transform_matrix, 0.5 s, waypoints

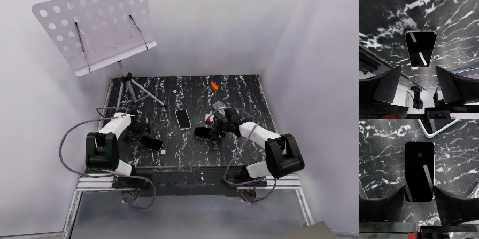R 256 -147 61, 23 65 -73, 96 -29 4, 71. L 219 242 66, -3 -7 -100, 94 -33 -1, 84. Camera -180 25 960, 51 2 -86, 0 -100 -2
right matrix: 0.187 0.956 0.228 0.256 0.704 -0.292 0.647 -0.147 0.685 0.040 -0.727 0.061; gripper: 0.071
left matrix: 0.333 0.943 -0.029 0.219 0.940 -0.334 -0.066 0.242 -0.072 -0.006 -0.997 0.066; gripper: 0.084

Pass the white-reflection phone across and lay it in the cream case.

right matrix: 0.193 0.966 0.172 0.252 0.689 -0.258 0.677 -0.144 0.698 -0.012 -0.716 0.060; gripper: 0.055
left matrix: 0.338 0.940 -0.036 0.221 0.939 -0.340 -0.054 0.250 -0.063 -0.016 -0.998 0.055; gripper: 0.085
